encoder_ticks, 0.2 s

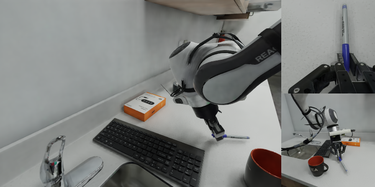R joints 4 17 -12 -122 -18 114 -31, 449 -133 30, -42 -28 -86, -57 82 2, 13. Camera 456 341 375, 52 -74 -43, -82 -57 0
2095,2243,1914,664,1840,3348,1690,13

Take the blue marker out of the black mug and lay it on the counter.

2096,2286,1912,698,1838,3352,1701,34
